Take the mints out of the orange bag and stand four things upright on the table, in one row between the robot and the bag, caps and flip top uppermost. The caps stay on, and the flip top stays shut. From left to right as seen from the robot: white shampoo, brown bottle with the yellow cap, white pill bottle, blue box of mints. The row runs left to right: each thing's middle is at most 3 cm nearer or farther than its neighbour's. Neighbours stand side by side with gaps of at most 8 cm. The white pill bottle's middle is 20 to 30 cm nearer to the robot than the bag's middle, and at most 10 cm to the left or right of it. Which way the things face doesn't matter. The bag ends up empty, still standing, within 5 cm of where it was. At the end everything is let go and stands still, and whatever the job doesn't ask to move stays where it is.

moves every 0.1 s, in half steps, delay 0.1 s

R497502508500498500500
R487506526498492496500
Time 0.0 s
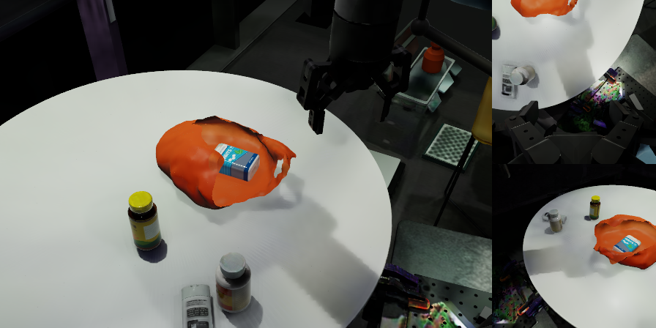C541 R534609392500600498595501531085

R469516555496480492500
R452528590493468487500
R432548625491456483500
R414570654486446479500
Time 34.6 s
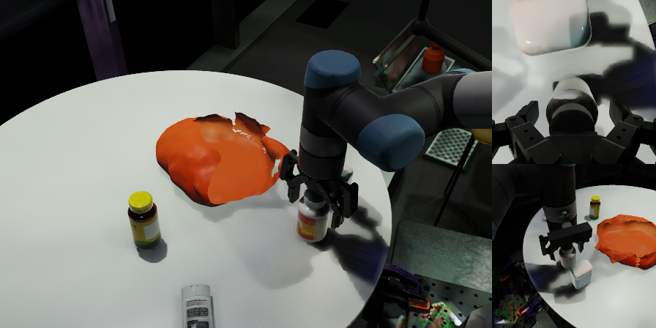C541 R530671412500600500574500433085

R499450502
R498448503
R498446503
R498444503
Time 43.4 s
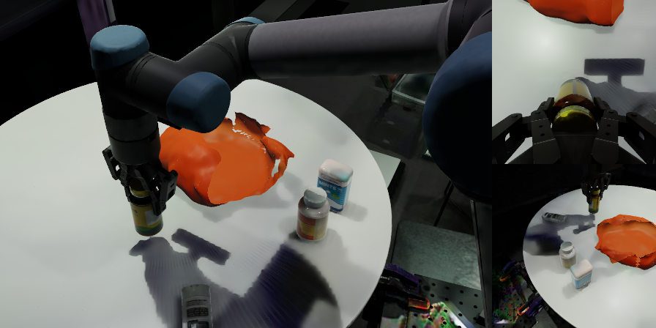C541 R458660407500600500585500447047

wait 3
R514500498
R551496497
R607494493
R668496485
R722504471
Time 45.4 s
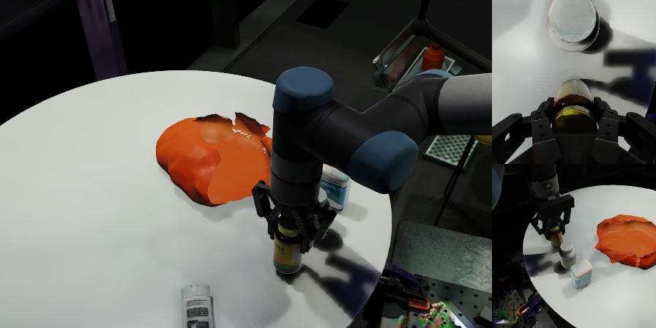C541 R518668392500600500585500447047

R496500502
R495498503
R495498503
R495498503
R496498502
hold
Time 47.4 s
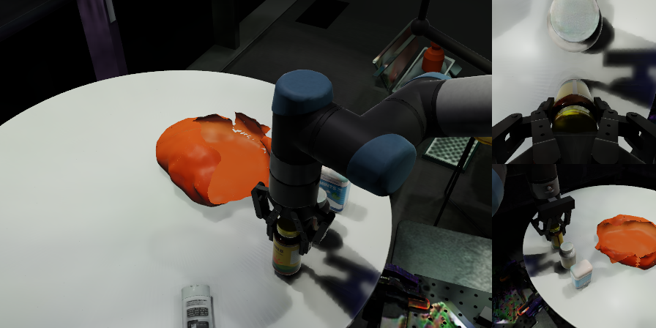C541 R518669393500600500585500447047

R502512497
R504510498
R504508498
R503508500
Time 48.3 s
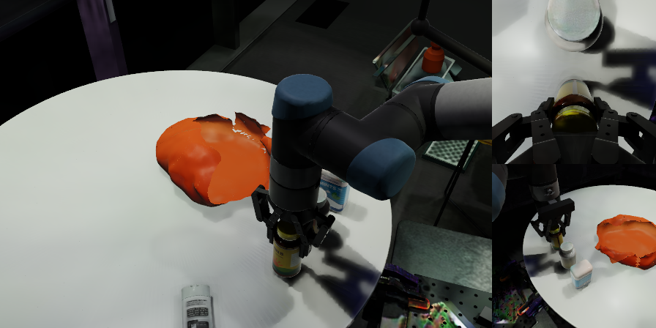C541 R518670392500600500585500447047

hold
R503502500498500499528
R503500500498500499528
R501500498498500499528
R501500498498500499528
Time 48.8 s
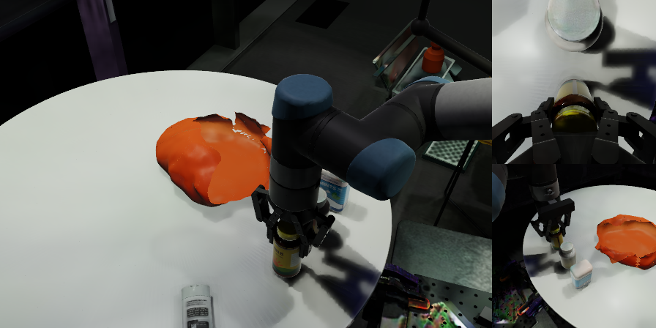C541 R518670392500600500585500447047

R501488498500500500528
R500474500500500500514
R499462502
R499452502
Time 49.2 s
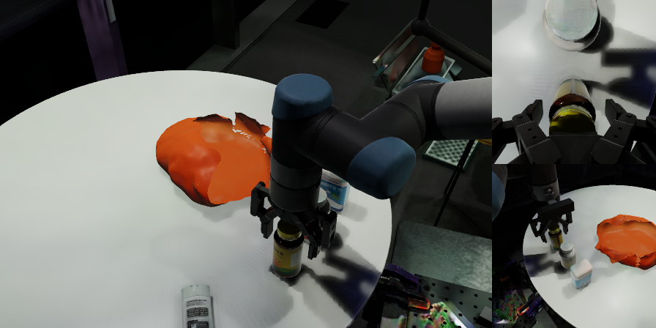C541 R518669392501600500585499447075

R498448503
R498446503
R498446503
R498444503
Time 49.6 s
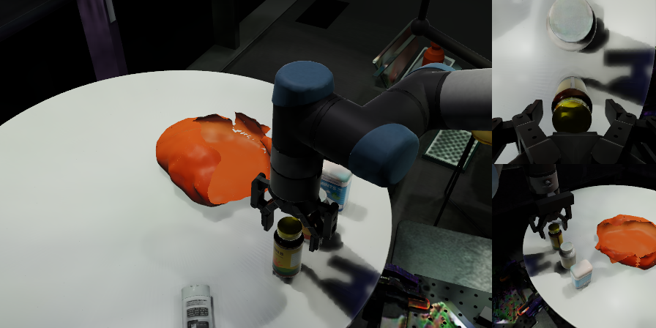C541 R518664392501600499585499447075

R498444503
R498442503
R498442503
R498444503
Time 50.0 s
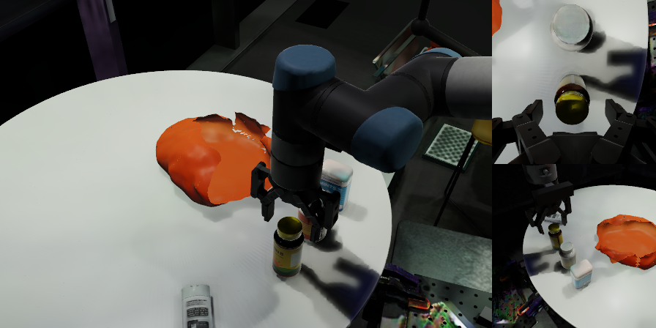C541 R518658392501600499585499447075

R499456502
R499468502
R499478502
R499486502
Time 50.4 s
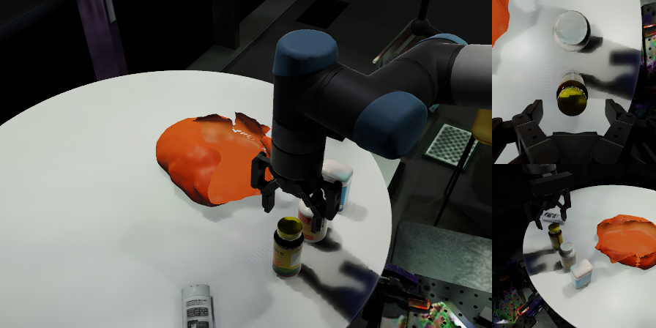C541 R518654392501600499585499447075

R498490503
R498492503
R499494502
hold
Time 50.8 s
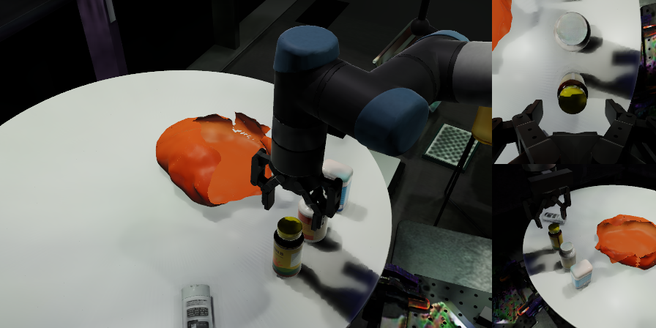C541 R518653392500600500585500447075

hold
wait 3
R489506494494494501500
R459518481484478500500
R418536456468456502500
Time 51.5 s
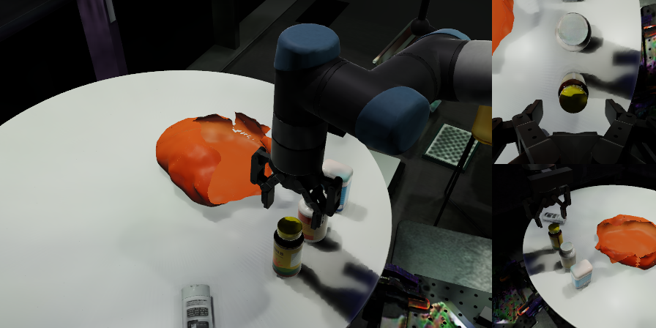C541 R517653392500600499586500448075

R375556426451432504500
R338574398437414509500
R320588376429406513500
R322594364426406516500
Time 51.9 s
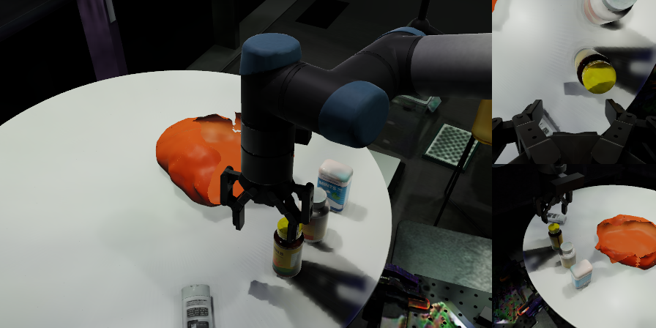C541 R502659383501598479597494476075

R341590369431418517500
R376574392446436513500
R418552423463458509500
R452534452478476505500
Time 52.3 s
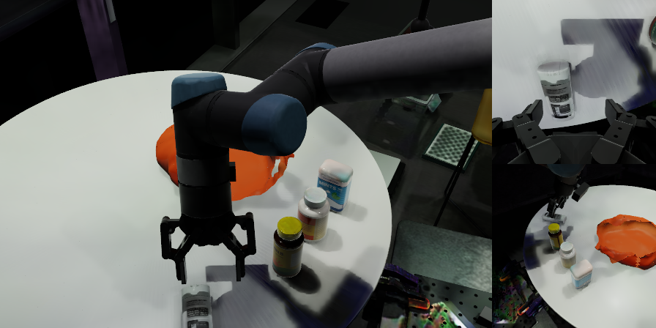C541 R484669369506589455600498509075

R475520473488488503500
R488512486494494501500
R495508491
R497504495
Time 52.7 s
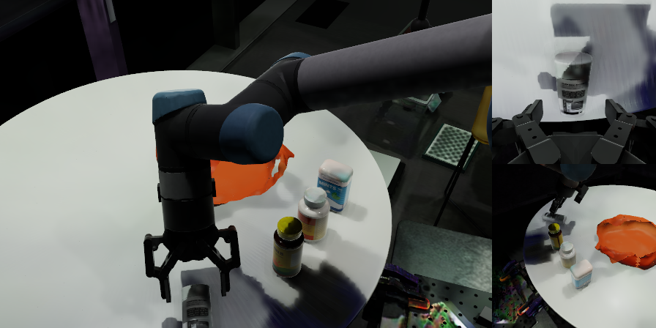C541 R481671367507587451599500514075

R498504496
hold
hold
hold
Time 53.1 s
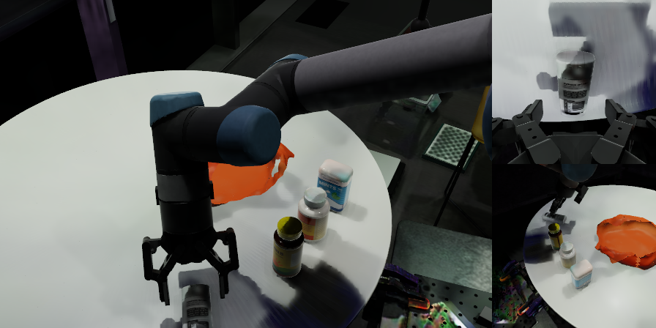C541 R480672366508587450599500515075

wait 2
R501520496
R502558484500502500500
R506576477
R505568478
R505550484
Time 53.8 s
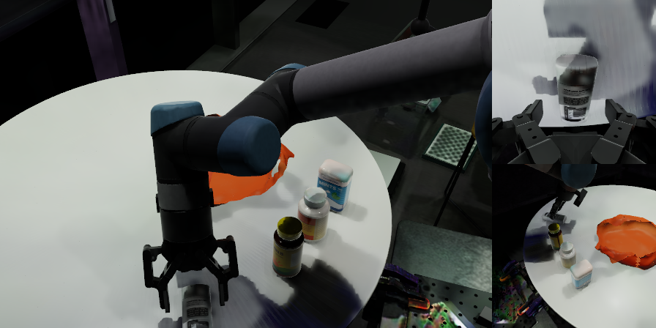C541 R480678364507587451599500514075

R504530488
R503516492
R504510495
R502506497
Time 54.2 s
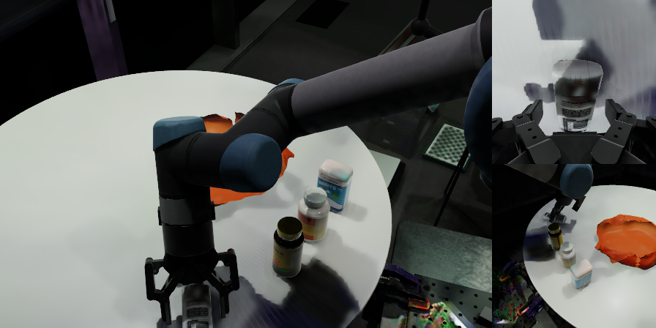C541 R481681363507587451599500514075

hold
hold
hold
hold
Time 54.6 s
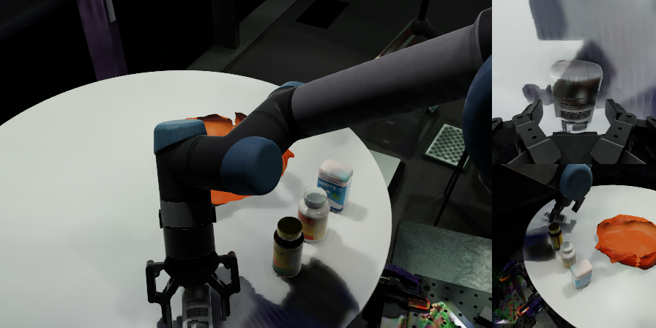C541 R481682363507586450599500514075

hold
R500498500500500500465
R500496500500500500465
R499496502500502500465
hold
